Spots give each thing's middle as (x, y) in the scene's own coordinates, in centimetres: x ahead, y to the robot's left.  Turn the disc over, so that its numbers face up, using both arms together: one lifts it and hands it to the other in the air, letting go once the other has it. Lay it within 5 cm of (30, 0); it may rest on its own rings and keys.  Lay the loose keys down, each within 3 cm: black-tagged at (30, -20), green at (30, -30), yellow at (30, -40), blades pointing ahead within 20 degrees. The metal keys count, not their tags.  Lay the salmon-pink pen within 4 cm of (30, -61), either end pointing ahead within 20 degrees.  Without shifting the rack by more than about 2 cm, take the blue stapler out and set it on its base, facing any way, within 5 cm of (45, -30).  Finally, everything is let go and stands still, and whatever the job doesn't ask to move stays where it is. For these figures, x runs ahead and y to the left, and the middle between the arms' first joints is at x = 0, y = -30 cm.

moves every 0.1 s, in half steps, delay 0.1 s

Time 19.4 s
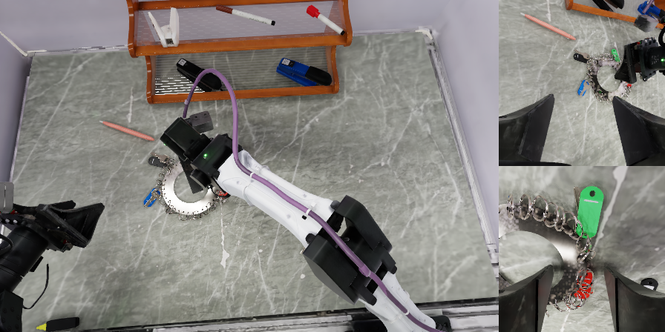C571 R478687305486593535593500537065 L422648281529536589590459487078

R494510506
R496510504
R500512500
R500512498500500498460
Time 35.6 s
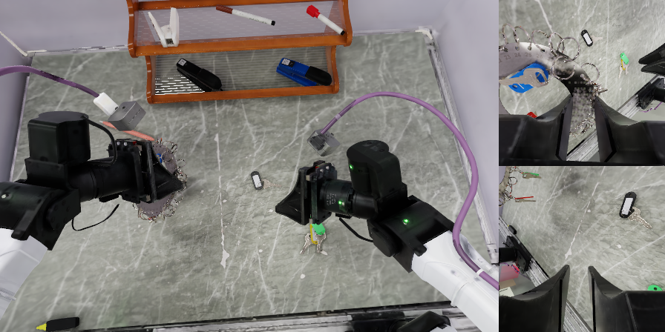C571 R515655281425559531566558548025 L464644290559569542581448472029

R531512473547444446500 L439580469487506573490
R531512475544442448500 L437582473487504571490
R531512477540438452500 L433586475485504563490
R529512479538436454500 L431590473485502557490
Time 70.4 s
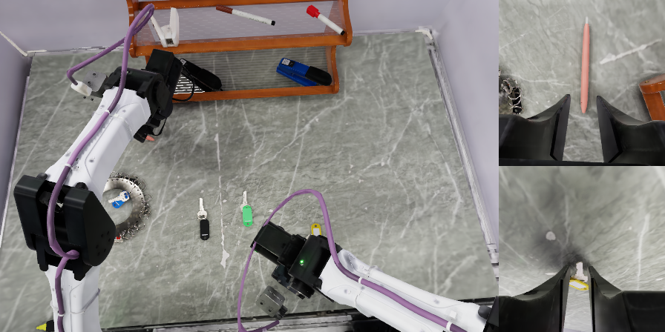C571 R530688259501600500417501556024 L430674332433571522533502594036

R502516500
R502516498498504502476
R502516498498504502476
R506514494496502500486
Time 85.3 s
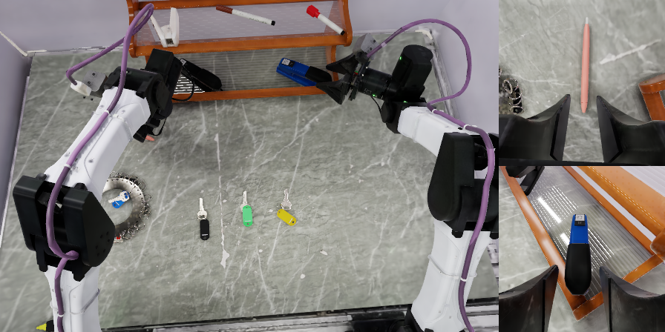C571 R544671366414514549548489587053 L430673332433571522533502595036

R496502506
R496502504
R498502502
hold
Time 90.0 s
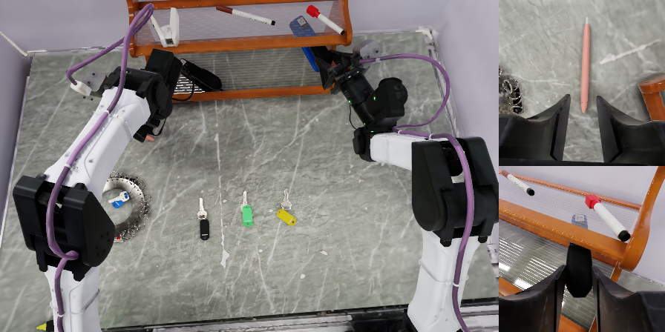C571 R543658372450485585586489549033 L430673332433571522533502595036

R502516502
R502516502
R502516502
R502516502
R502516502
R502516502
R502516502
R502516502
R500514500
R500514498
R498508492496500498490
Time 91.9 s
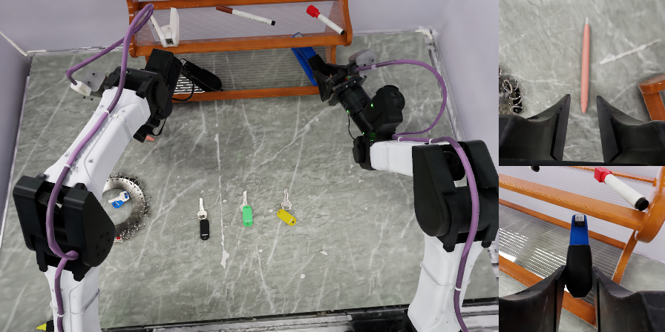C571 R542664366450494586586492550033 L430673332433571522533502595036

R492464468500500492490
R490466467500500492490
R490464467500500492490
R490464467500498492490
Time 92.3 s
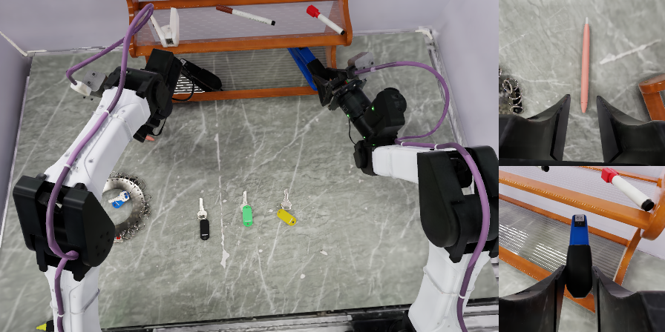C571 R542663362450498586586492550033 L430673332433571522533502595036

R492462468500498492490
R490462465500498492490
R490464463500498492490
R484468457498494492490
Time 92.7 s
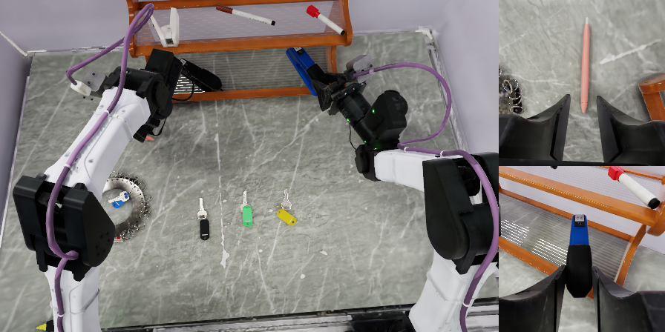C571 R541662358449502586586492551033 L430673332433571522533502595036

R482468453498492494490
R478470449496490494490
R475470445496486494490
R471472441494484496490
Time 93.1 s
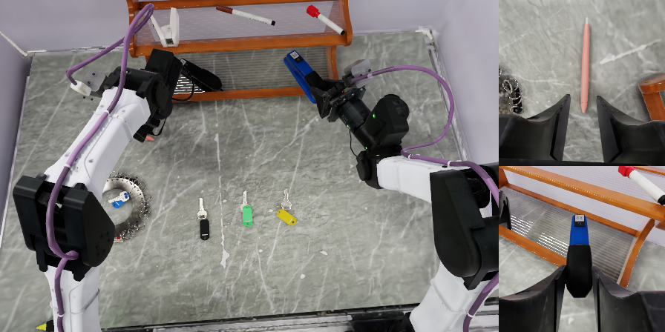C571 R539661353448506585585493552033 L430673332433571522533502595036

R469474438494482496490
R461478434494480496490
R451482430494480496490
R434486423494480496490
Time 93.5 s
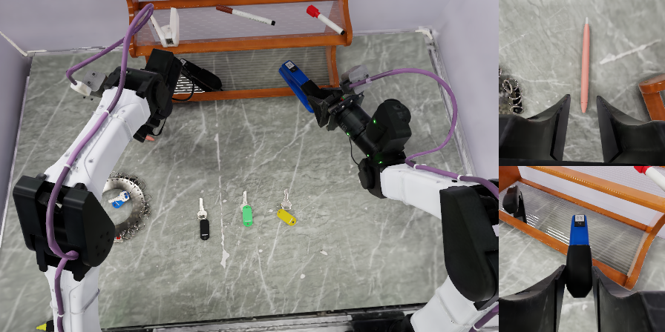C571 R536660346445511583583495556033 L430673332433571522533502595036

R420490418494480496490
R404494413494482496490
R398498413494486498490
R398502415494490498490
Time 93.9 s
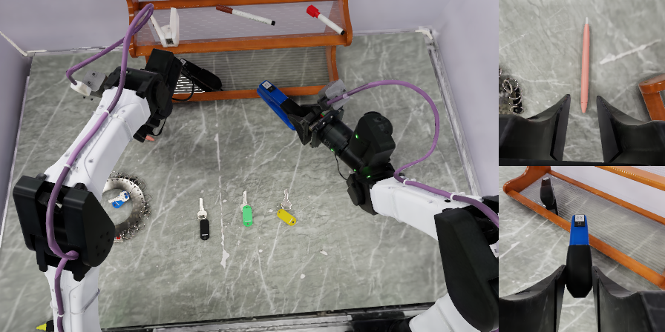C571 R523661334437515576576496565033 L430673332433571522533502595036

R402502419494494500490
R419504432496496500490
R435502443
R462506460500502502490
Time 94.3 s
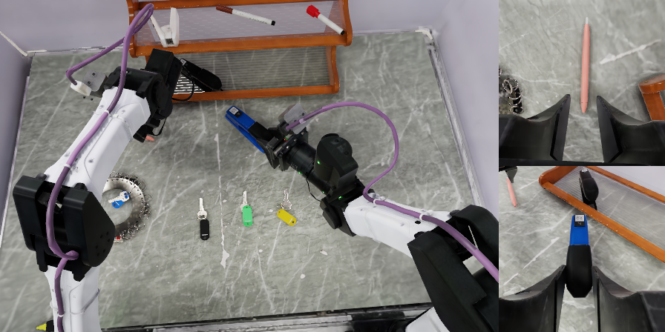C571 R505664322432519570571498570033 L430673332433571522533502595036

R479510475
R493516488
R500524496
R500530494
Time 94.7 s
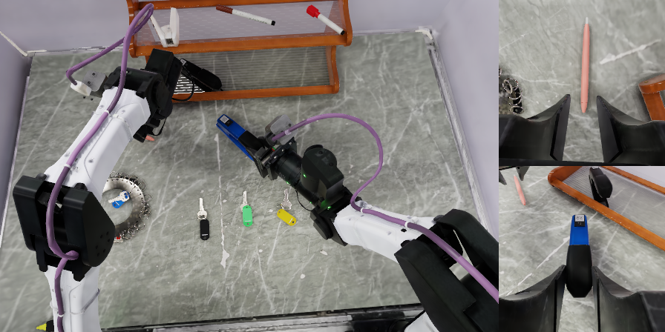C571 R501666318432520571572498569033 L430673332433571522533502595036

R500530492
R498520492
R496512492
R496508492
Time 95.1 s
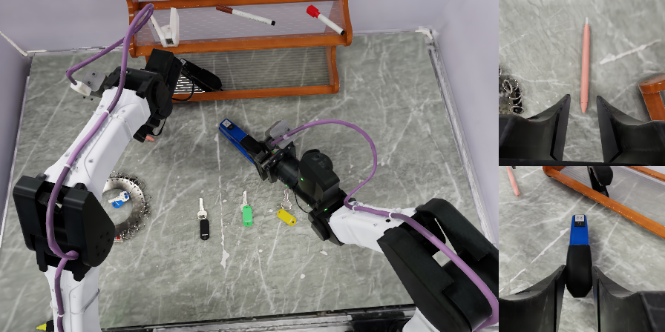C571 R502672318433521572573498568033 L430673332433571522533502595036

R496506492
R496506492
R498508490
R499508488
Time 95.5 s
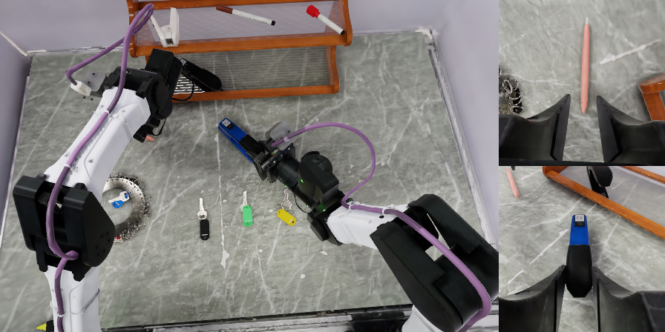C571 R501672319433519572573498568033 L430673332433571522533502595036

R499508488
R501508488
R499508488
R501508488
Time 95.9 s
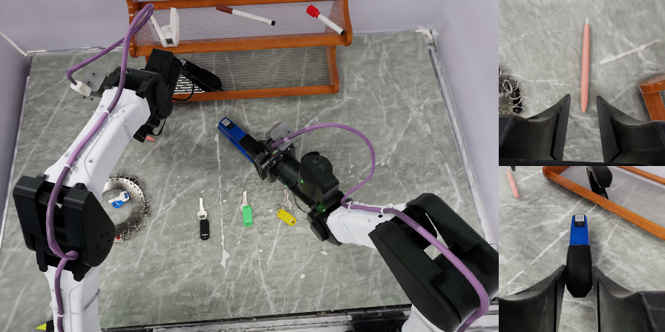C571 R501672319433518572573498568033 L430673332433571522533502595036

R499508488
R498508490
R498508494
R500508496496498498530
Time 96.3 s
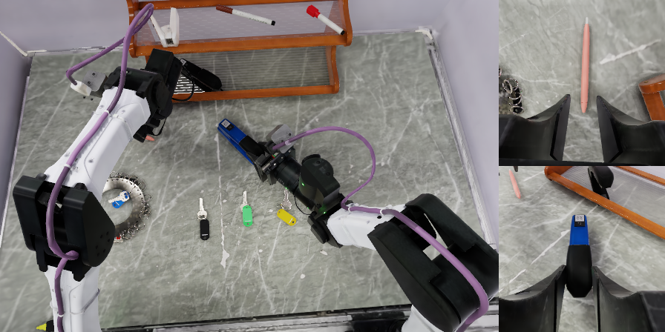C571 R501672318433517572573498569033 L430673332433571522533502595036

R500508496496498498530
R500508496496498498528
R502508498
R502508498
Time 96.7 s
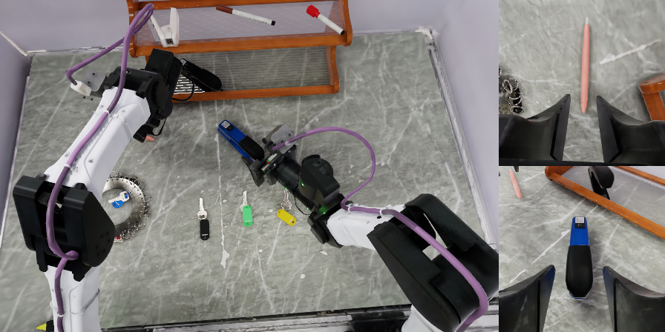C571 R501672318433517572573498569062 L430673332433571522533502595036

R502508498
R502508498
R502506498
R502506498
hold
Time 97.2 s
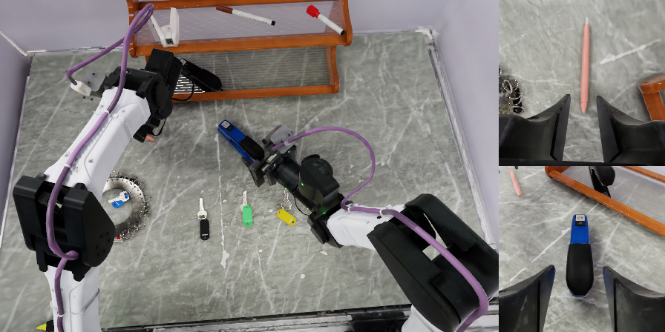C571 R501673318433518572572498569062 L430673332433571522533502595036

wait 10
R500496500 L500504500
R502492498 L500508500
R506488494498500498500 L500520500
R508482492496500496500 L500532500498502500500
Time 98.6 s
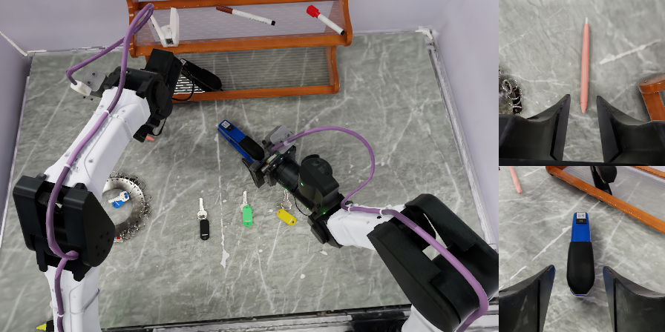C571 R501674317432520571572498569062 L430673332433571522533501595036

R513470489494500496500 L498548498
R513462487494500496500 L500556498
R515464483492500494500 L500560500
R519474481488500491500 L502560500
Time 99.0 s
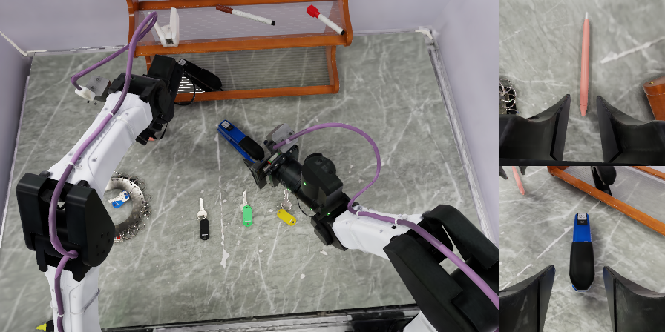C571 R502670316433522571572499569062 L430678332433571523533501594036

R521480479486500489500 L500556500
R523484479486500489500 L500556498
R535480480486504489500 L500552496494504500500
R545476480488508491500 L500548494492504500500
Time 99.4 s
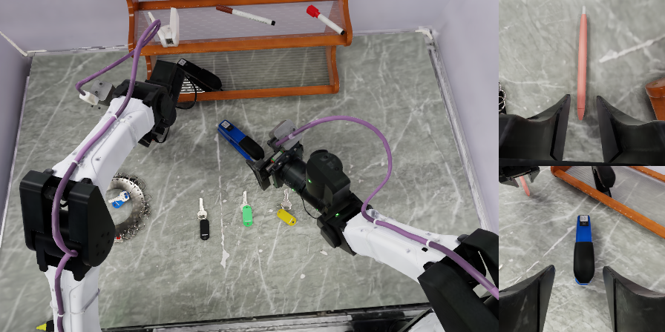C571 R504664313433526569572500570062 L430681333433570524533498594036

R567462477490516492500 L498542492492504502500
R583450476492524494500 L500534494492502502500
R607438477492534494500 L498532492492502502500
R623432478492542496500 L498532490490502502500
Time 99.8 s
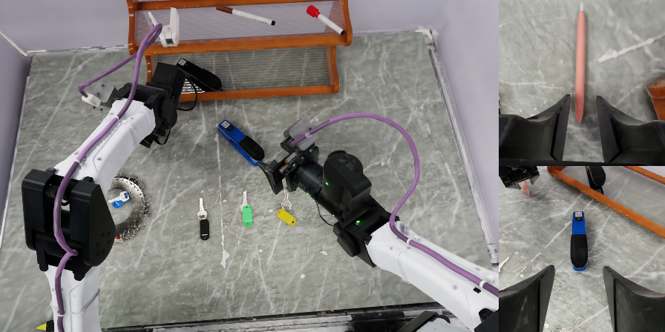C571 R512656309437529572575500566062 L430683333434570525533498594036

R633434478490546496500 L498532490490502502500
R637442474488548493500 L498530490492502502500
R637450472486548493500 L498520492494502500500
R638454470484548491500 L500514494
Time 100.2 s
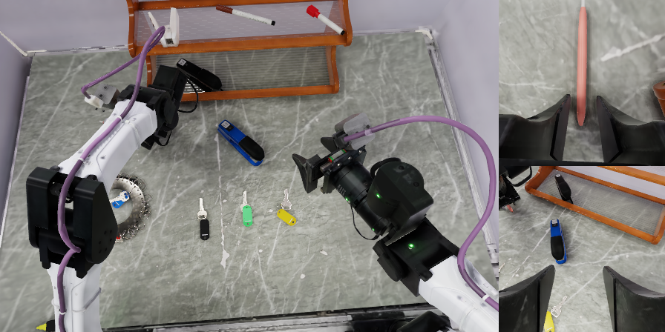C571 R529639306451525583586500550062 L430685333433570524534500594036

R634448468486548493500 L500512494496500500464
R630432466490548496500 L500512492496500498464
R626420460496546498500 L500510492496500498477
R626416452498544498500 L500510492496500498491
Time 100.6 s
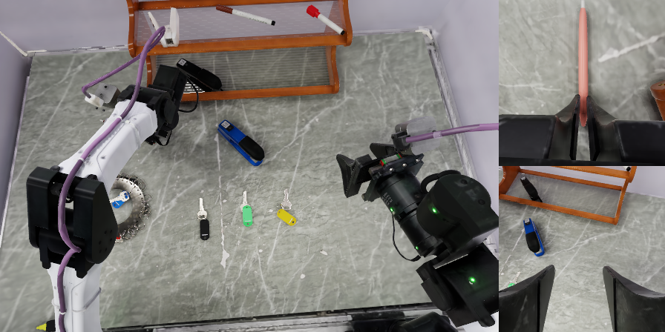C571 R548630301470528591595501531062 L430685333433570525534499594011

R625420446500544496500 L500508490494500498491
R623420444500542496500 L500508490494500498491
R619422442500542498500 L500504490
R619420442500542498500 L500498490
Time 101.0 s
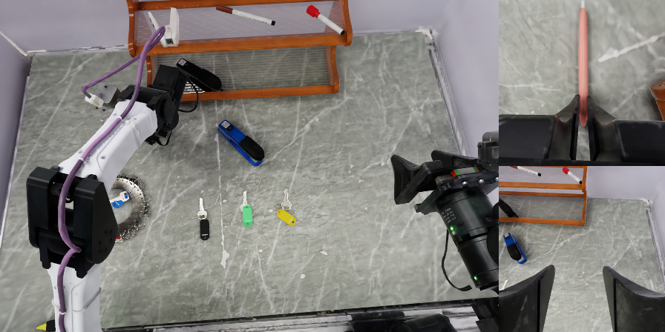C571 R567615293490523597599500510062 L430685333433570525534499594011

R605428445500536498500 L501484488
R588438450498528498500 L501470486
R560458463496518498500 L501450482
R537468472496510498500 L501430480
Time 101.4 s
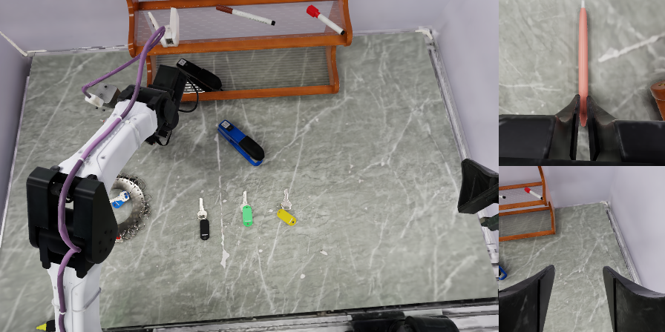C571 R584603285512520597599501488062 L430685333433570525535500594011

R513480485 L503416480
R502486492 L503404488
R502486496 L504400500510498496491
R502484498 L504400506514498497491
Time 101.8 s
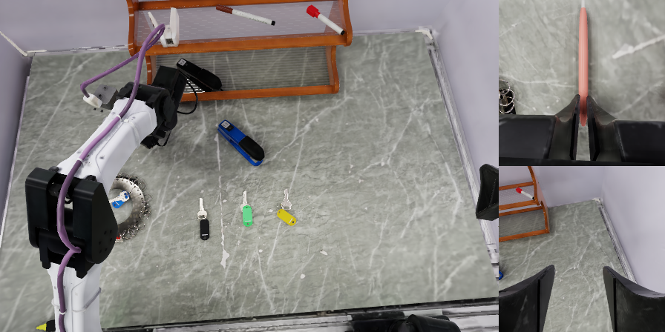C571 R587602282514522597599502485062 L430684329433571519535508593011

R502482498 L506406510516498497491
R504480498 L505416512516498497491
R504482500 L503422514516498497491
R504490502 L503426514518498497491
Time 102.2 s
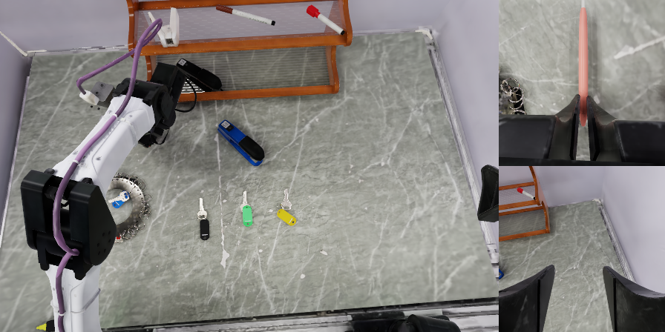C571 R587600282514521597599501486062 L429681328432571518535509593011

L503426516518498497491
R502506504 L505426516518498497491
R500506502 L503430516516498497491
L501448512514498497491
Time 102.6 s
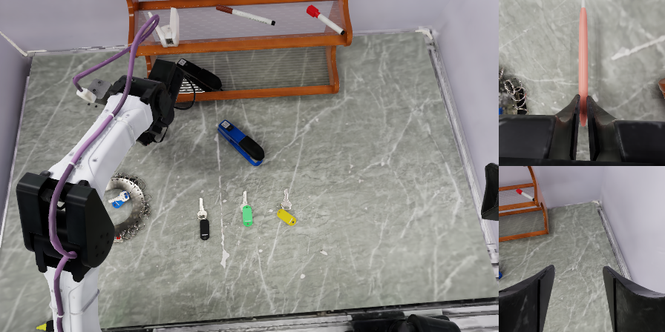C571 R587600282514521597599500486062 L430677329433571520535506594011

L500474504508498498491
hold
L498518496
L498520494
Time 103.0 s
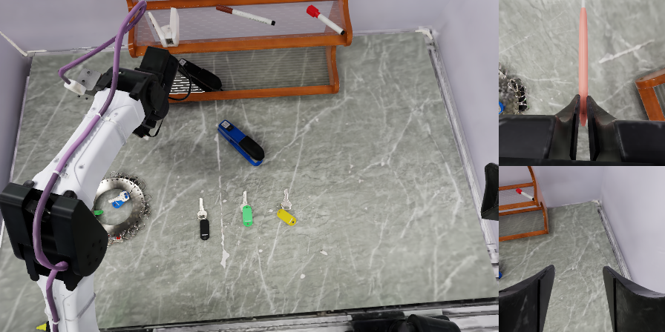C571 R587600282514521597599500486062 L430669331434571525534499594011

L498520494
L498520494
L498518496
L498516498
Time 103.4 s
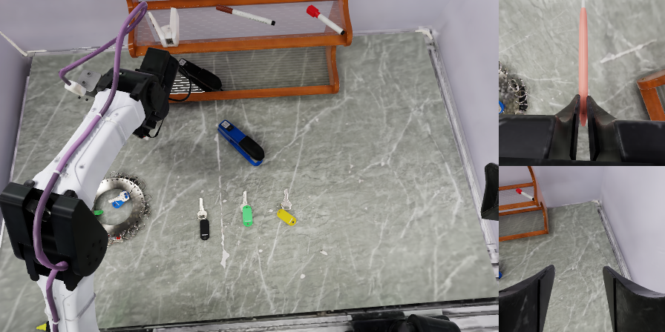C571 R587600282514521597599500486062 L430670330434571524534499594011

L500512500
L500512500
L500510502
L500510502
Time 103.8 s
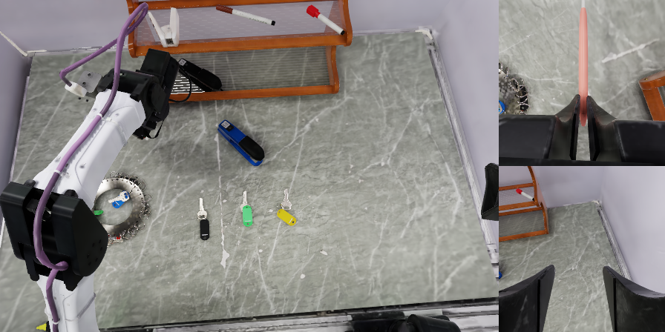C571 R587600282514521597599500486062 L430670330434571524534500594011

L500510502
L500504502
hold
L506492494502504500491
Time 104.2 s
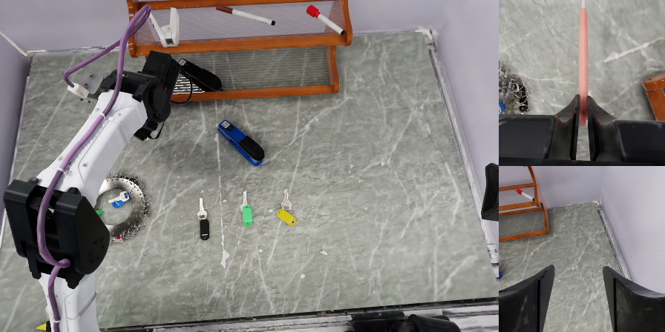C571 R587600282514521597599500486062 L430672330434571523534502594011

L513486487502508498491
L532468465504518494491
L552434456510526490491
L579394442521538483491
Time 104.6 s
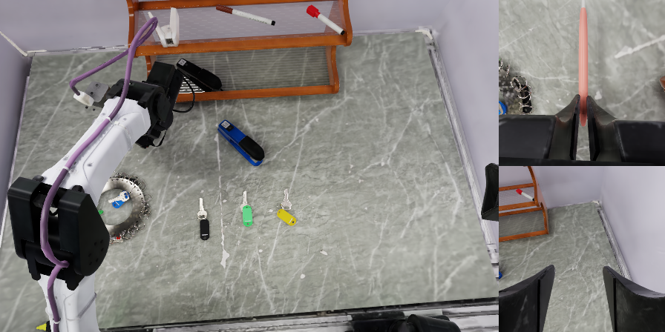C571 R587600282514521597599500486062 L430677325433572521536507593011

L599368441527546477491
L617382437527552473491
L629402440523554473491
L649438449519556473491
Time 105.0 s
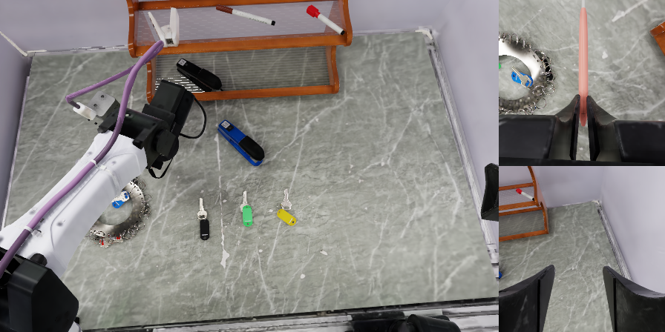C571 R587600282514521597599500486062 L443662312444573539554496584011

L660462451515558475491
L678478458515558475491
L688482463515558473491
L694480469517558471491
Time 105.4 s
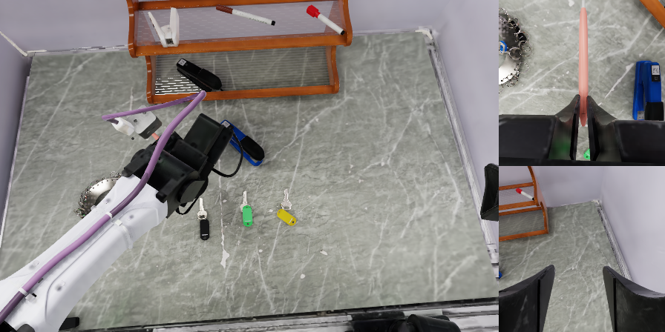C571 R587600282514521597599500486062 L466660303464575556574487566011

L694478469517558471491
L694482469517558471491
L696488469515558473491
L696498469515556475491
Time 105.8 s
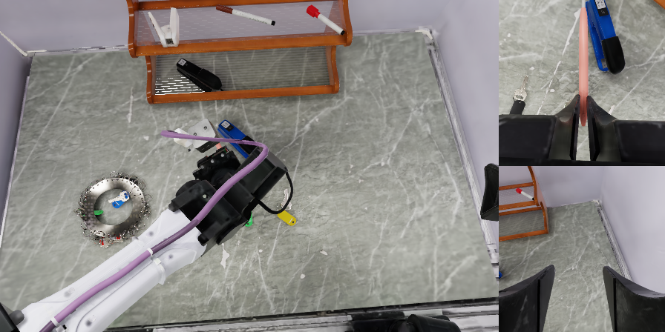C571 R587600282514521597599500486062 L494659297490573568587474542011

L696500471513554477491
L689492479513548475491
L683480485515540475491
L665484490513530477491
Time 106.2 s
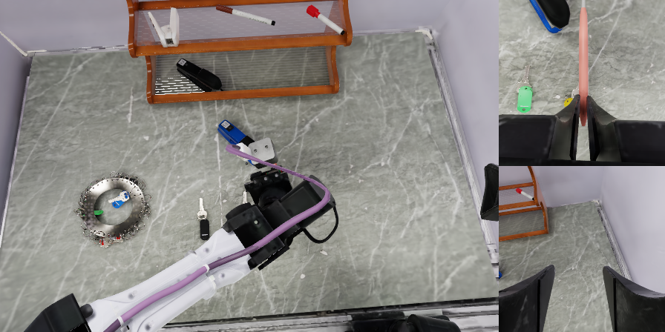C571 R587600282514521597599500486062 L519666291510571569593469519011

L649492489511522480491
L639500486507516484491
L631502486507512486491
L627502486505510486491
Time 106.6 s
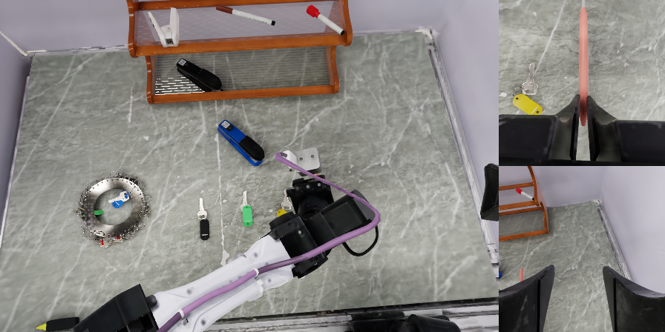C571 R587600282514521597599500485062 L539670288520569570593464509011

L619504484505506488491
L609506485504504490491
L601508485504502492491
L583510488504502494491
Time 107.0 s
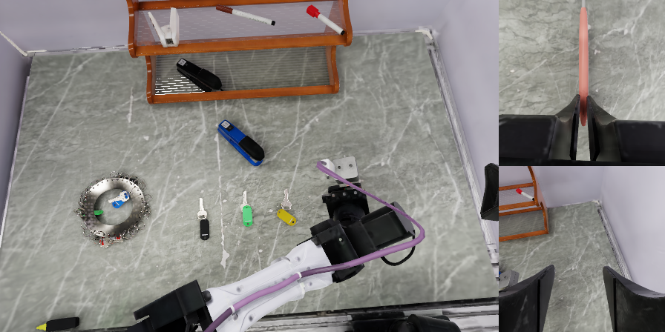C571 R587600282514521597599500485062 L557675286526567570592460504011

L567508489
L544506494
L532502500
L524498501
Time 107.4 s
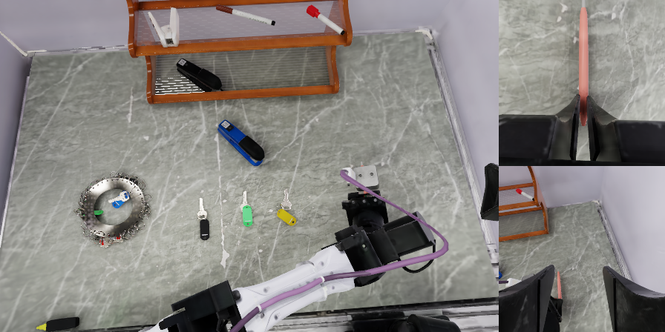C571 R587600282514521597599500485062 L567681284527567569592460502011

L524494503502498494491
L524492501502500492491
L524490499502500492491
L522488499504500492491
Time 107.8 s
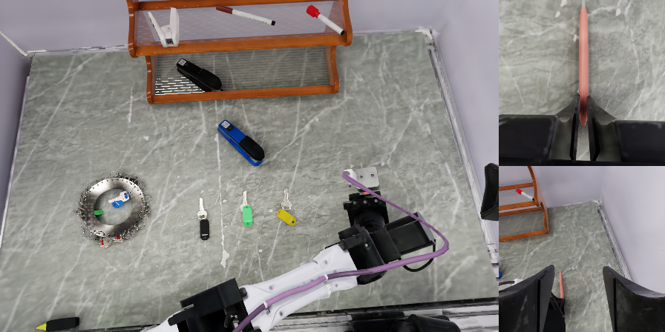C571 R587600282514521597599500485062 L568684284526567569592461503011

L524490499502500492491
L522492497502500494491
L522496497502502494491
L516498495
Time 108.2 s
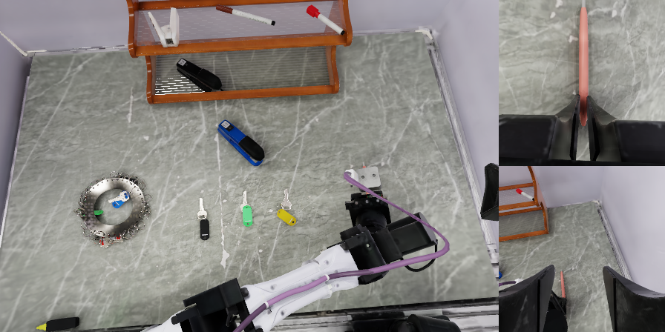C571 R587600282514521597599500485062 L570684285527566570591459503011

L514500495
L514500495
L514500493
L514502495
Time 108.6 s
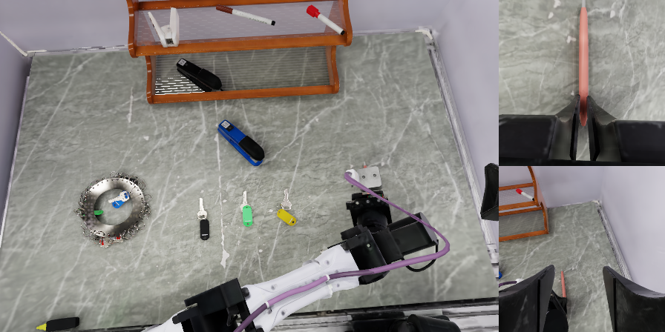C571 R587600282514521597599500485062 L570684285527566571591459503011

L514502493
L512500495
L508502492
L504502494
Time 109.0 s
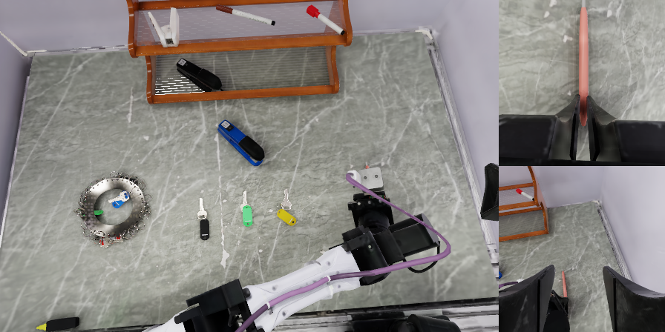C571 R587600282514521597599500485062 L571684285527565571591458503011

L504502496
L504502496498502500516
L502502496498500500516
L502502496498500500514
